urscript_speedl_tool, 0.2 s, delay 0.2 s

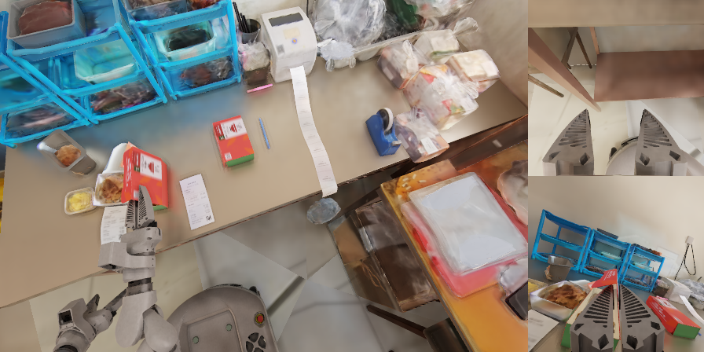R -363 602 188, -20 0 98, 92 -33 19, 13. L -553 900 -106, -14 85 50, 96 -2 29, 119. Base. Camera 725, 0 93 36, 100 0 0

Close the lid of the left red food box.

speedl(in_tool([0.001, -0.005, 0.000, 0.00, 0.00, -0.08]), a=5) # right
rq_move(255) # right
speedl(in_tool([0.000, 0.000, 0.000, 0.00, 0.00, 0.00]), a=5) # left
rq_move(3) # left
set_base([0.000, 0.000, 0.00])
